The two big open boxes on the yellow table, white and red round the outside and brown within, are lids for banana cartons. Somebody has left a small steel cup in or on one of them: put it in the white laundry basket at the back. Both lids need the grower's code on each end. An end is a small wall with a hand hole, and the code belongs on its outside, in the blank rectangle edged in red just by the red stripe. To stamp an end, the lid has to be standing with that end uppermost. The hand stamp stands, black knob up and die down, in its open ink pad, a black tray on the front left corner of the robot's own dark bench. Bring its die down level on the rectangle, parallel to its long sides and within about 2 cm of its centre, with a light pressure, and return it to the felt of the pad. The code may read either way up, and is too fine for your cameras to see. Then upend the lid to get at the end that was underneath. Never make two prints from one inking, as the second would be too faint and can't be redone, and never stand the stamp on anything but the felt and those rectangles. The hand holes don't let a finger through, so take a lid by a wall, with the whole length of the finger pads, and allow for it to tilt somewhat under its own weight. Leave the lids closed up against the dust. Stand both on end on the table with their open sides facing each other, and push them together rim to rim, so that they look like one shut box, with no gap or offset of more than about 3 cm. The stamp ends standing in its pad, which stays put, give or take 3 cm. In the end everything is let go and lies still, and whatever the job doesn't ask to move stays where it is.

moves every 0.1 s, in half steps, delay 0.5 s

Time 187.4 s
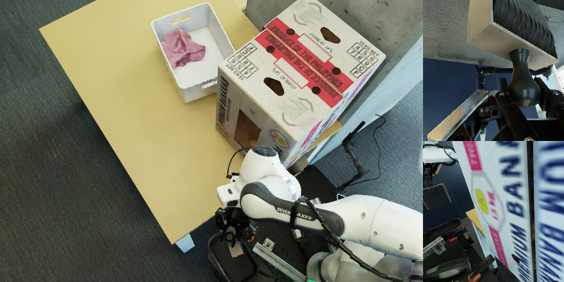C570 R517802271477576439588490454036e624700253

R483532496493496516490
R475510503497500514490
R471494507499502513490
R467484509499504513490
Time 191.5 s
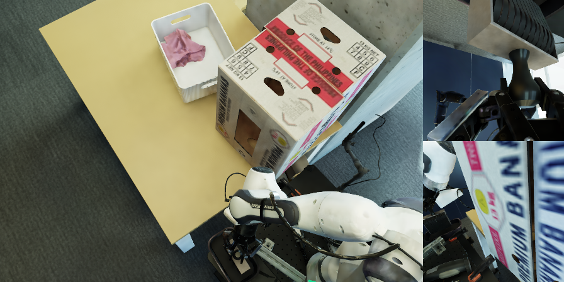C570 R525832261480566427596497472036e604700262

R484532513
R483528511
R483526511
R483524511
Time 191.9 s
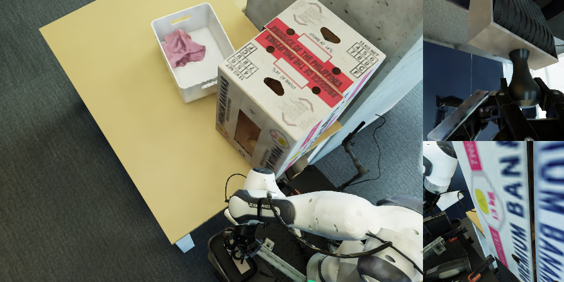C570 R525835261480566427596497471036e601700263

R483524511
R483524511
R487520510
R491516504
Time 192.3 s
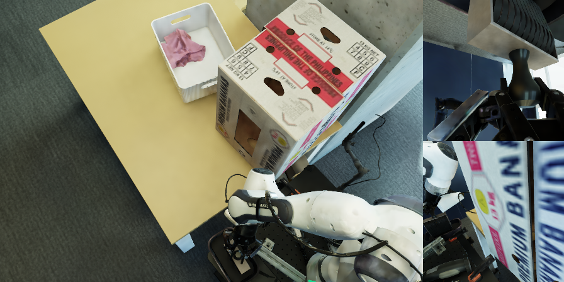C570 R525836261480566427596497471036e600700263

R495512504
R498512507
R501510508
R501510508
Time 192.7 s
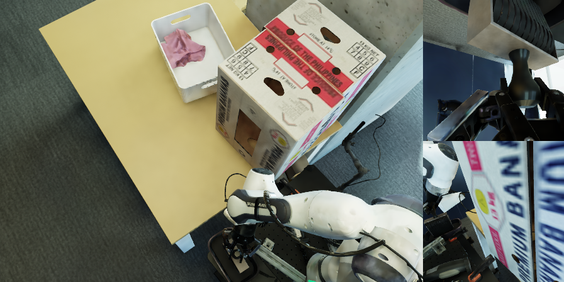C570 R524837262479566428596498471036e598701263

R501510508
R501492508
R501474508
R501438508
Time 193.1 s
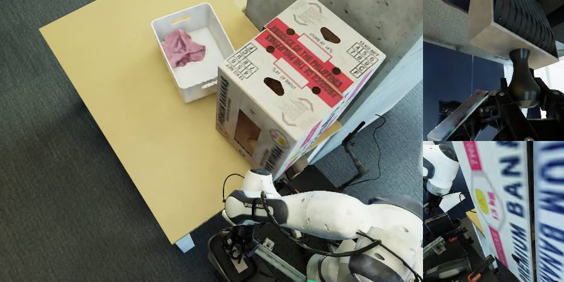C570 R523838261480566428596499472036e597701264

R504404505
R497358514504508494490
R487322522507514491490
R481302533510526487490
R479296540511534485490
R487302548511542483490
R493312554510548481490
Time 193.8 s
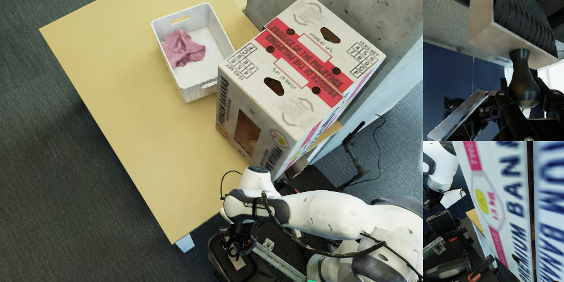C570 R520834263480568429596500472036e600700263

R501322562507554480490
R505328569507558480490
R510332575505562481490
R512334581506566483490
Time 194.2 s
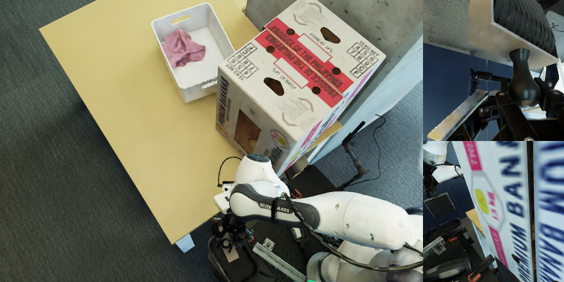C570 R513809270474572436592498461036e616699257

R518338585504568483490
R521340588504570483490
R528342590502572484490
R531344591503574486490
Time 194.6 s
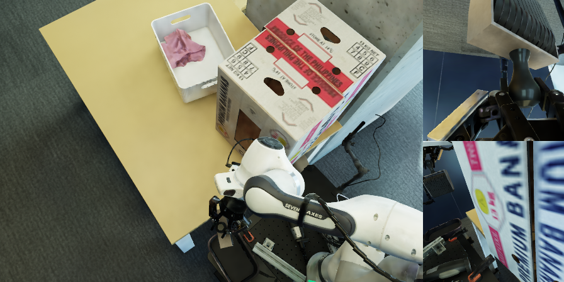C570 R507783280462576447578496438036e628701250

R534348594502576489490
R538350597502578489490
R544352601501582491490
R547354604502582493490
